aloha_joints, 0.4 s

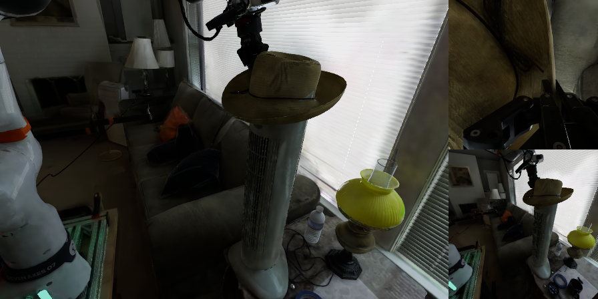R joints 7 5 13 -87 -12 99 13, 595 163 737, 17 -15 -97, -12 98 -17, 6. Camera 268 -457 856, 31 82 -47, 94 -34 2
[0.128, 0.095, 0.224, -1.525, -0.211, 1.729, 0.228, 0.07]

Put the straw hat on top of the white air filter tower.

[0.107, -0.054, 0.203, -1.843, -0.175, 2.026, 0.236, 0.00]
